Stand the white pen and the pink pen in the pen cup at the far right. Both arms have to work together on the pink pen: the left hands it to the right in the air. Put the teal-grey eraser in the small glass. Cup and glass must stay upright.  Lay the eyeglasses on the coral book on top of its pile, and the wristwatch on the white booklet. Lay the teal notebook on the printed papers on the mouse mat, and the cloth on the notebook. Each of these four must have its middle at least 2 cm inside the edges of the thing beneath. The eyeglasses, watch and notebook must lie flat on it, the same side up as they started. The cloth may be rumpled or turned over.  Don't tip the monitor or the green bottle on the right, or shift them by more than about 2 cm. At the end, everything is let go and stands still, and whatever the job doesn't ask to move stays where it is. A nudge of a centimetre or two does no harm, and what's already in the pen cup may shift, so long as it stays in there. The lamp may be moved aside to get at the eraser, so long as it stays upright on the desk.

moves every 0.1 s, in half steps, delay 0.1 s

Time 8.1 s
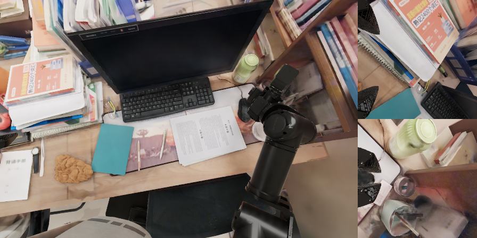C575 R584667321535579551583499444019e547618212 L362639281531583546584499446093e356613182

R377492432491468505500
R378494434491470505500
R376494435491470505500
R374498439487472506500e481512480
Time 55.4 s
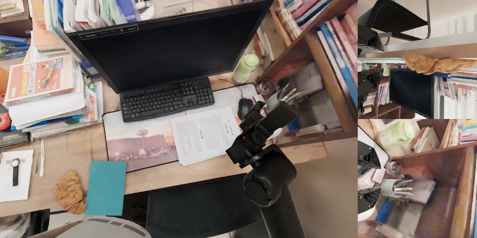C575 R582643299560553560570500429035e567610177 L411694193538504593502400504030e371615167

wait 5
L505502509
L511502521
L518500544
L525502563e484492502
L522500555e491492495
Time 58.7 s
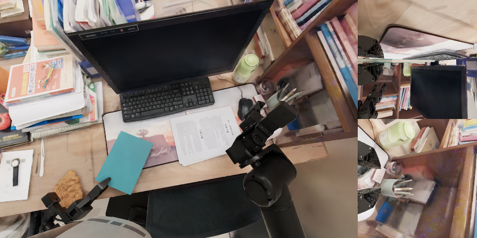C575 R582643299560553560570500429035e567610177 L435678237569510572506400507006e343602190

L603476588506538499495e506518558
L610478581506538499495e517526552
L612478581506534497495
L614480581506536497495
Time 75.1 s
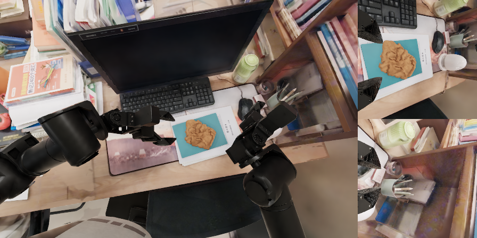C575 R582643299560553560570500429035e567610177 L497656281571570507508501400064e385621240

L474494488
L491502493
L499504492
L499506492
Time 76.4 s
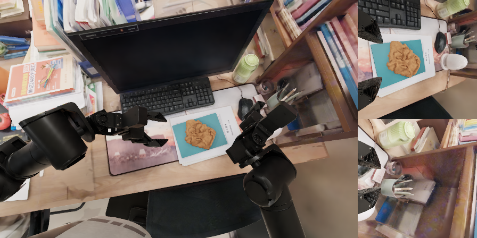C575 R582643299560553560570500429035e567610177 L492654279571570506508500400064e380620238

hold
hold
hold
hold
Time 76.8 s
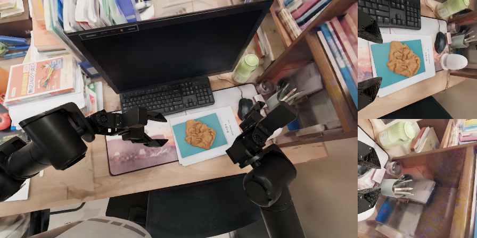C575 R582643299560553560570500429035e567610177 L492654279571570506508500400064e380620238

hold
hold
hold
hold
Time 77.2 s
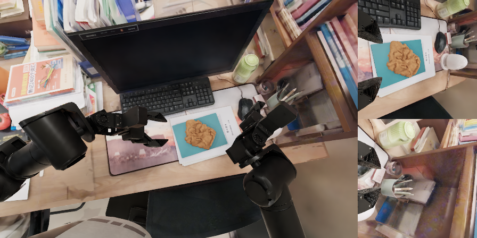C575 R582643299560553560570500429035e567610177 L492654279571570506508500400064e380620238

done
